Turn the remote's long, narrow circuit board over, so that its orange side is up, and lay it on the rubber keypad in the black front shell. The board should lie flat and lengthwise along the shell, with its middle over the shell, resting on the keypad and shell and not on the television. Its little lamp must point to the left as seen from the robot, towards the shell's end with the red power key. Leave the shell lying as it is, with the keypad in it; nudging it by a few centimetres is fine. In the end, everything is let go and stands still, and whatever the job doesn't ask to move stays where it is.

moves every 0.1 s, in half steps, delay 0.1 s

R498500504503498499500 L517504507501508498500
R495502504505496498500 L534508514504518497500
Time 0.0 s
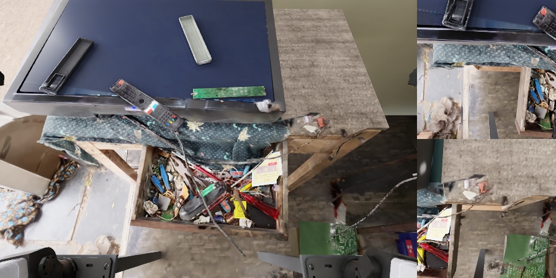C563 R585562305500588547600500501094 L412558304504588547600499495094

R493502510511492497500 L560516523506532494500
R489498512516488495500 L580518532509544491500
R490488510516488495500 L569508528511538492500
R486482513521484495500 L573506533514542491500
R483482514522482493500 L579508535515546490500
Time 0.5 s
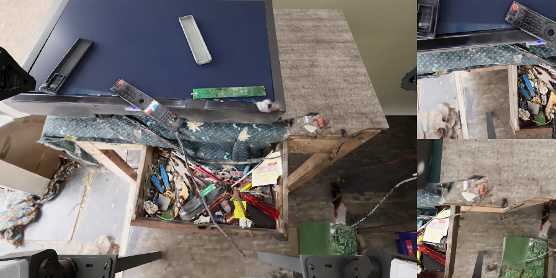C563 R585565306500588548600499503094 L420563306512589545598496481094

R483486511519484494500 L572508530512540491500
R482484513521482495500 L578512533512544491500
R483484516521482495500 L582514537513546489500
R483486514518484496500 L573514533510542490500
R483484516521484495500 L577516534510544490490
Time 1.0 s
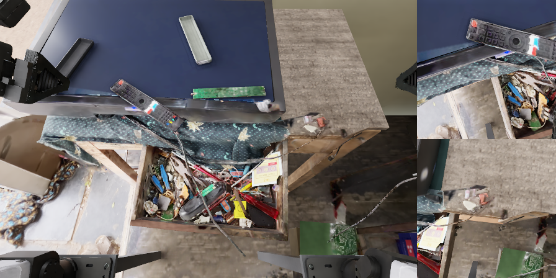C563 R583566307498584555599496510094 L433566311527585545590494457094

R482482517523482494500 L584516534513548489490
R482482513521484495500 L575512529512542491494
R483480516522482493500 L581516530511546488493
R482480517523482494500 L585516532514548487493
R483484514521484495500 L577516526511542488500
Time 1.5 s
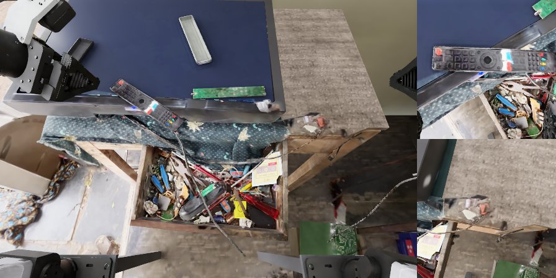C563 R582566309497580560598493516094 L444571317540582540578493438080

R481482515521482495500 L582520526511546488493
R480478516523480494500 L587518529511548488493
R481480515521482495500 L577516526511544488500
R481480515523482494500 L582518526511546488493
R480478516523482494500 L585512528515548485494
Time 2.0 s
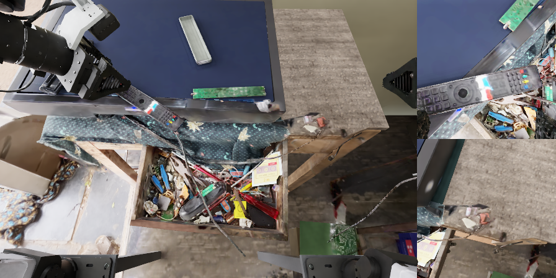C563 R581567311494577564597490521094 L455577322551580532562491422072

R481480515522484496500 L579506522514544487500
R480478516523482494500 L584506525515546485493
R480478516523482494500 L589500529516548483493
R481478515523482494500 L578492528516544483500
R481476515523482494500 L582500526516546483494
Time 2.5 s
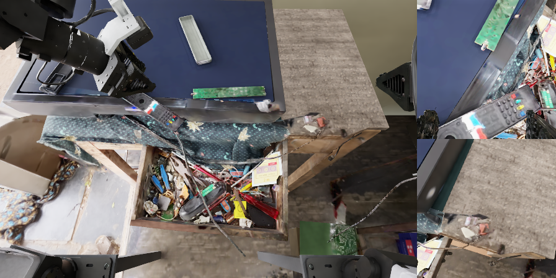C563 R579568313491572569595486527094 L468584327561577520541492409060

R481476515523482494500 L577502521513544484494
R481476515523482494500 L578500519513544484500
R483476511520486497500 L561494513510534485500
R484474509518488496500 L554492506510530485500
R484474509518488496500 L547490505509528487500
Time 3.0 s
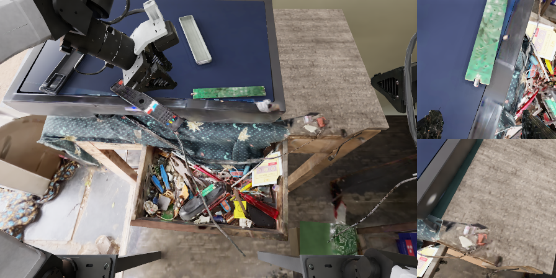C563 R578569315488567573593482532094 L478589332566574510522494403054

R485476508518488496500 L548492508508528486500
R486478506515488497500 L547496505507526488500
R486478506515488497500 L541498499504522488500
R486478506515490497500 L538494498503520490500
R486480504514490499500 L537492499501520489500
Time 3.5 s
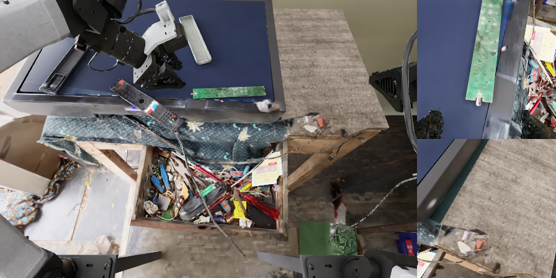C563 R577568316487565575592480534094 L483590334569572506512498401054

R486478504514490499500 L537492499501520489500
R486476504515490497500 L533498493499518490500
R489476503513492498500 L527498487496516491500
R489478503513492498500 L524494485495514493500
R492480502510494499500 L519492485495512493500
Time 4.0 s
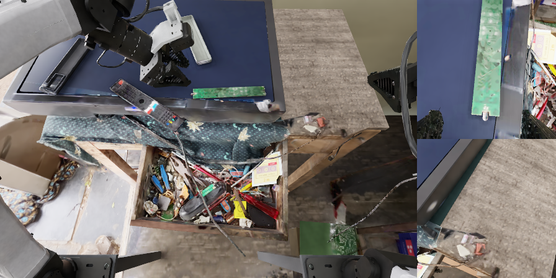C563 R577568316485563576591479536094 L486591336571571505506500400054

R494486503507496499500 L517492484495510493500
R496494503 L517494482495510493500
L517494482495510493500
L515496485494508494500
L510498490496506495500
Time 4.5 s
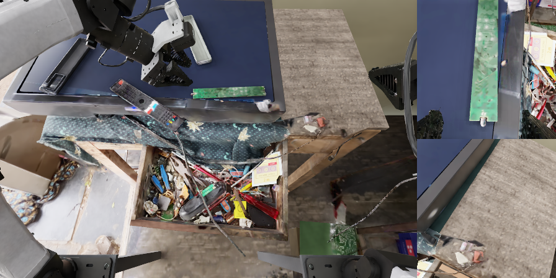C563 R576566317484560578590477537094 L487590336572570503504500400054

L505498496
hold
hold
hold
hold
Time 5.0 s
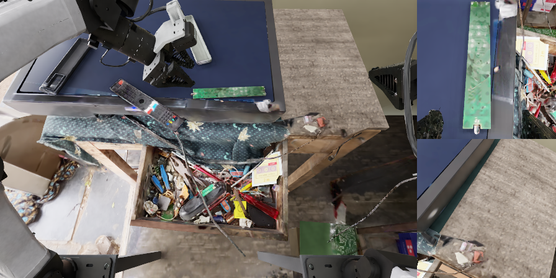C563 R576566317483560578590477537094 L488590335574568500501499400054

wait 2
L516514504
L533524506
L552542510
L562552515
L542540518502494501500
L532542522503490504500
L523542521503488504500
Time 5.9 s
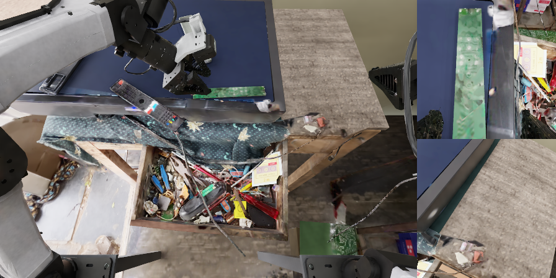C563 R576566317483560578590477537094 L498596334574567496497497400054

L524550519503490504500
L517548514500492504500
L511548513502492505500
L506542514502490505500
L504540514502490505500
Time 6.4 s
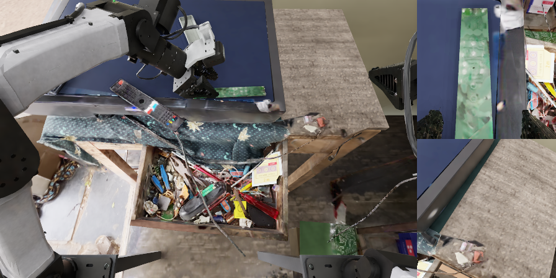C563 R576566317483560578590477537094 L502601335574567497497498400054

L505540512502492505500
L503540511502492505500
L502542508500492504500
L502542508500492504500
L501538510500492504500
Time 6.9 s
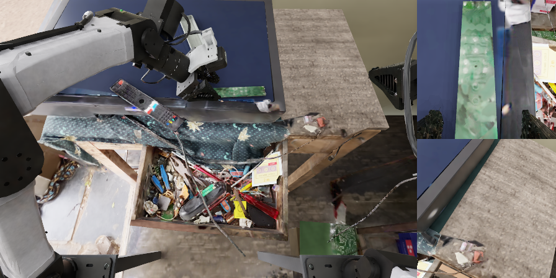C563 R576566317483560578590477537094 L503605336574567497498498400054

L500530509502492505500
L498524508502492505500
L497522505502492505500
L497522505500492504500
L497520505500492504500
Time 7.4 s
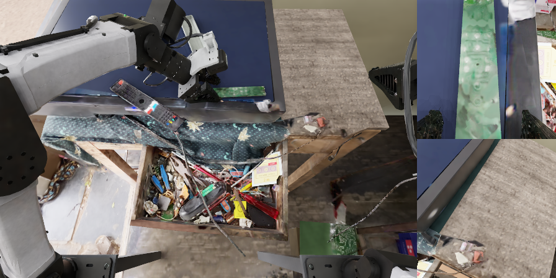C563 R576566317483560578590477537094 L504607336574567498499498400054

L497512505500494504500
L495508504
L495508502
L496508500
L495508497
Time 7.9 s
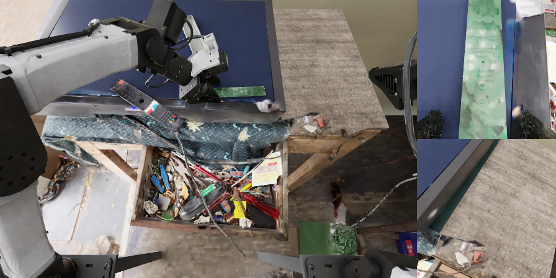C563 R576566317483560578590477537094 L504608337574567500501499400054

L495508497
L495508497
L496508495
L496508495
L495508497498500504494
L496508495498500504494
L496506495496500503488
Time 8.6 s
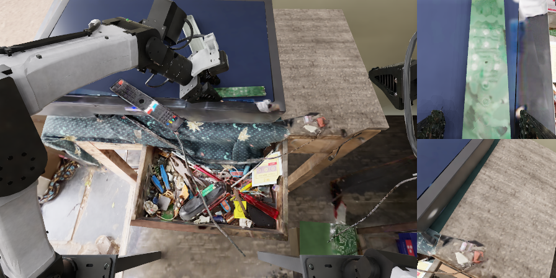C563 R576566317483560578590477537094 L504608338574567501501500400050

L496506495497500501488
L496506495497500501488
L497506494497500501488
L497506494496500503488
L495506493496500503488
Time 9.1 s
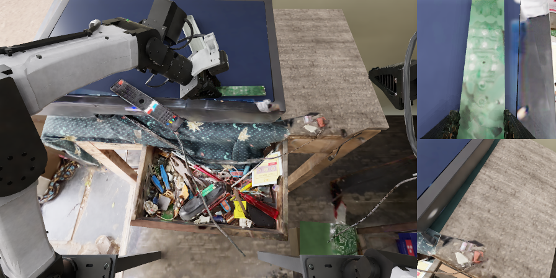C563 R576566317483560578590477537094 L504608338574567501502500400031

L495506493496500503488
L495506493496500503494
L495506493496500503494
R495502504505494498500 L488488493496500503494
R491504509512488495500 L481470492496500503504
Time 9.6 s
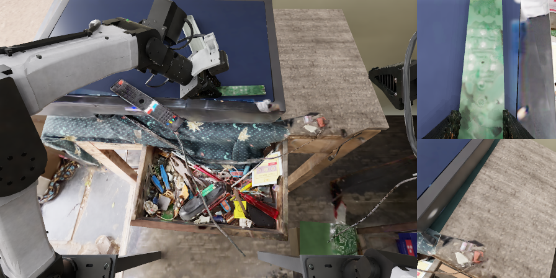C563 R576566317483560578590477537094 L504608338574567501502500400030

R482504517523478492500 L472444492491498500500
R473492529535470489500 L466418491485496499500
R466476534547464489500 L469404495475488491500
R463462539554460488500 L473392504469482481500
R459456539558458486495 L485388508467480473500
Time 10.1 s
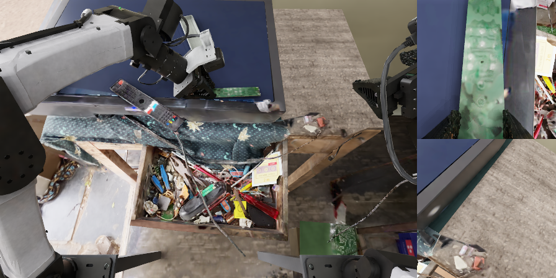C563 R573574320477557579585472545094 L499605335570571496506488401030

R458454541559456487495 L494382506463480467500
R456454540560456485492 L502382505461480463500
R454456539559456487495 L507390504459480462500
R453460541558456486493 L507398504456482463500
R451466540556456485495 L508404506455482462500
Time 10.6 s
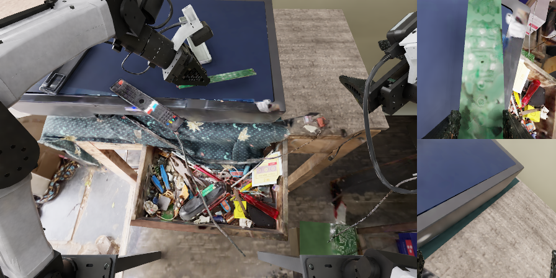C563 R568574327462538584571454553084 L496594336577564492520463409030

R451466537556456485493 L507408508455482462500
R450466534558456486500 L508412506452482463500
R449466532558456486494 L509412509452482463500
R448468529556456485500 L510410510455484462500
R446466528556456485493 L512412511455484462500
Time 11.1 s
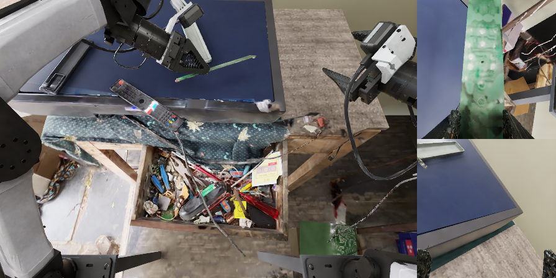C563 R561576335445522580555437555074 L496587336585552486528435429030

R446468525556456485495 L511410513457484461500
R447470523555456486493 L513412518457484461500
R447468523558456486495 L515414519460486460500
R446462525558458486493 L514416517460486460500
R445454527560458485495 L512416516462488461500
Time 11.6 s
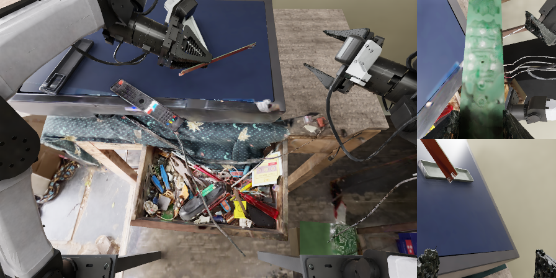C563 R552579342428510569538423551064 L498582337591538485530413461030

R445452527562458486500 L512406516464488460500
R447458526559458487500 L512386516472488460500
R449466523555460486500 L511378513478490461500
R455470517550464488500 L510370510486494463500
R462470511544470490500 L510368507495498463500
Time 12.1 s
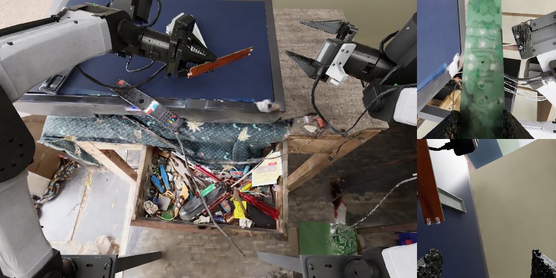C563 R543578350414499551522409536061 L501585339596525488525403501030

R475476505533478493500 L505376503505502469500
R479480505528482495500 L504384497509504471500
R481482506523484494500 L503386495512506473500
R481486510522484493500 L503392490513506475500
R481488510521486495500 L501394489515506476500
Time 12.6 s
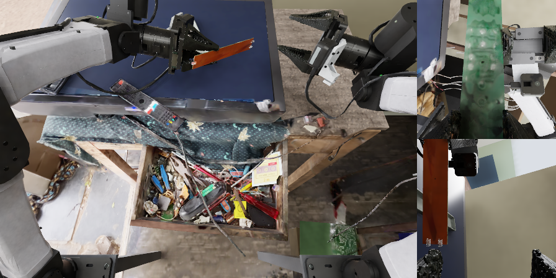C563 R538576352408496540515404524061 L503581342598517492518403518030

R483492511519486494500 L502394488515506476500
R481494510518486496500 L502394488515508476500
R486492509516488495500 L501394485521508477500
R490492506513492498500 L501394485527510480500
R494490503510494499500 L499402481528512481500
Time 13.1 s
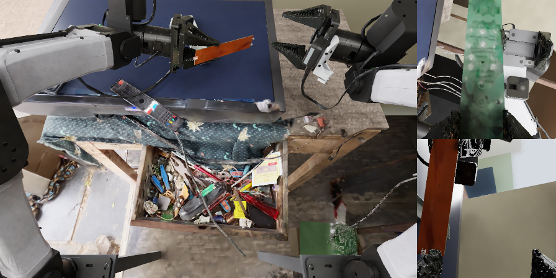C563 R535576354406495533511402517061 L503580344599512495513405527030

R496492503507496499500 L500402479530512482500
R498492504505496498500 L500402479532512483500
R498492504505496498500 L498406478531512485500
R498494504 L499414481530512487500
L500434487525508488500
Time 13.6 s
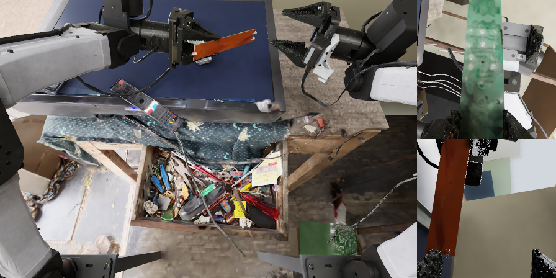C563 R534574354405494531510402514060 L503574343599509494510403524030

R499504502 L502460496518506492500
L502484501511502497500
L502496505
L502502505
L502506505
